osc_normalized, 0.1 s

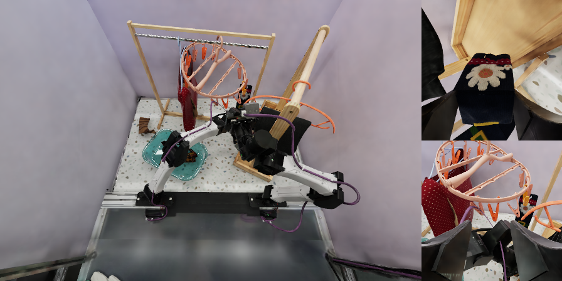R 240 -85 479, 98 18 13, 18 -98 1, 51. L 369 -204 157, 4 -79 -61, -10 60 -79, 68. Camera -169 8 973, 49 0 -87, 1 -100 1

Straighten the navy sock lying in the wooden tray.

[0.000, 0.000, 0.000, 0.000, 0.000, 0.000, -0.18, 0.021, -0.055, -0.047, -0.022, 0.002, 0.019, 0.36]
